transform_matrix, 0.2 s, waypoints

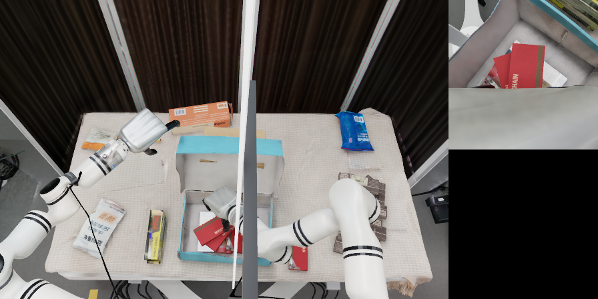R 344 58 111, -28 28 -92, 80 60 -6, 72, tips -22 79 133, -33 138 145, -31 76 88, -43 78 70, -59 76 60. L 500 203 310, 27 -41 -87, 58 -65 49, 86, tips 2 73 138, 15 144 149, 19 75 87, 34 77 76, 49 78 63. Camera -33 17 1200, 49 2 -87, 3 -100 -1
right matrix: -0.537 0.796 -0.281 0.344 0.748 0.603 0.279 0.058 0.391 -0.060 -0.918 0.111; gripper: 0.072; thumb: -0.022 0.079 0.133; index: -0.033 0.138 0.145; middle: -0.031 0.076 0.088; ring: -0.043 0.078 0.070; little: -0.059 0.076 0.060
left matrix: 0.767 0.583 0.268 0.500 0.638 -0.651 -0.410 0.203 -0.065 0.486 -0.872 0.310; gripper: 0.086; thumb: 0.002 0.073 0.138; index: 0.015 0.144 0.149; middle: 0.019 0.075 0.087; ring: 0.034 0.077 0.076; little: 0.049 0.078 0.063

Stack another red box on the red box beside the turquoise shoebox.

right matrix: -0.527 0.802 -0.279 0.344 0.755 0.593 0.279 0.058 0.390 -0.064 -0.919 0.102; gripper: 0.078; thumb: -0.021 0.079 0.133; index: -0.034 0.137 0.145
left matrix: 0.767 0.583 0.268 0.500 0.638 -0.652 -0.410 0.203 -0.065 0.486 -0.872 0.310; gripper: 0.090; index: 0.015 0.143 0.150
